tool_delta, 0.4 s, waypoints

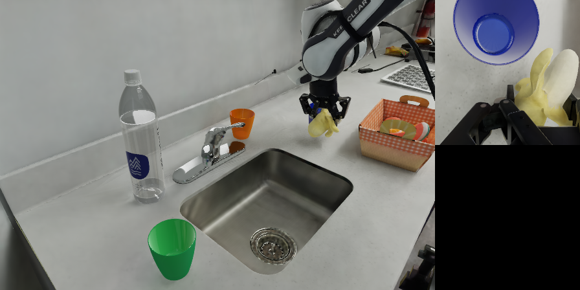R 327 385 777, 27 96 12, 78 -15 -60, 53. Camera 444, 0 51 86, 100 0 0

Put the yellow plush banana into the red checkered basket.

R510521415499500498460
